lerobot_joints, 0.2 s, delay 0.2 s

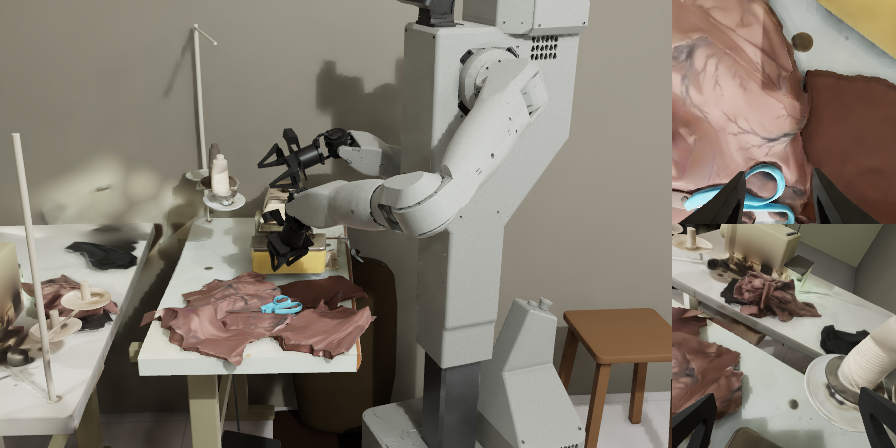R joints 25 -17 -2 141 4 -45 2, 447 -257 292, 94 -2 -33, 9 -94 33, 89. L joints 66 37 -98 -107 69 47 -6, 472 -59 113, 16 -44 -88, -94 -34 0, 41. Camera 971 1694 886, -32 -88 -34, -94 35 0
{"right_j1.pos": 25.4, "right_j2.pos": -16.8, "right_j3.pos": -1.7, "right_j4.pos": 141.0, "right_j5.pos": 4.4, "right_j6.pos": -45.2, "right_j7.pos": 1.8, "right_grip.pos": 99, "left_j1.pos": 65.5, "left_j2.pos": 37.4, "left_j3.pos": -97.7, "left_j4.pos": -107.0, "left_j5.pos": 69.0, "left_j6.pos": 47.2, "left_j7.pos": -6.4, "left_grip.pos": 46}

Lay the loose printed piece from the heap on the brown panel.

{"right_j1.pos": 25.1, "right_j2.pos": -16.9, "right_j3.pos": -1.7, "right_j4.pos": 141.1, "right_j5.pos": 4.3, "right_j6.pos": -45.6, "right_j7.pos": 1.9, "right_grip.pos": 99, "left_j1.pos": 64.0, "left_j2.pos": 34.6, "left_j3.pos": -99.4, "left_j4.pos": -104.2, "left_j5.pos": 67.2, "left_j6.pos": 45.3, "left_j7.pos": -6.2, "left_grip.pos": 46}
